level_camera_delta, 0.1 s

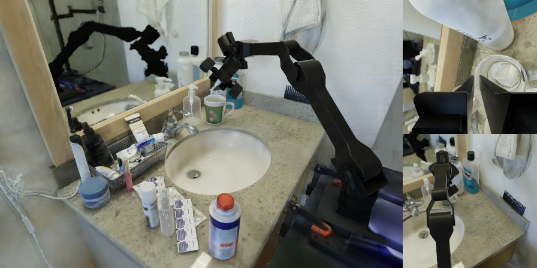R 48 342 961, -42 74 52, 75 61 -27, 6. Camera 496, 0 51 86, 100 0 0

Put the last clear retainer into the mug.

R500513501499500499498
